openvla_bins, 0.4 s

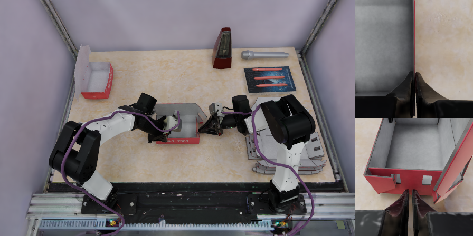R 100 50 1041, -97 16 18, -5 -86 50, 4. L -46 86 1003, 68 38 63, -1 86 -51, 2. Camera 969, -4 -49 -87

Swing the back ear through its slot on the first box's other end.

137 125 127 128 132 133 14 128 128 128 128 128 128 0
